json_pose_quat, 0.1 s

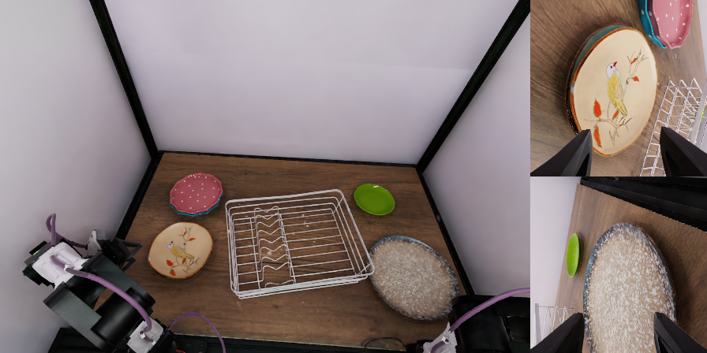R 130 -487 100, 89 -2 -45, -43 -31 -85, 45. L 212 431 129, 65 -40 -65, 47 -47 75, 44. Camera -130 61 859, 67 2 -74, 6 -100 2
{"right": {"position": [0.130, -0.487, 0.100], "rotation": [0.300, -0.687, 0.503, -0.431], "gripper": 0.045}, "left": {"position": [0.212, 0.431, 0.129], "rotation": [0.348, 0.824, 0.381, 0.233], "gripper": 0.044}}

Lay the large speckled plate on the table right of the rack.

{"right": {"position": [0.130, -0.484, 0.101], "rotation": [0.323, -0.671, 0.516, -0.423]}, "left": {"position": [0.212, 0.430, 0.129], "gripper": 0.045}}
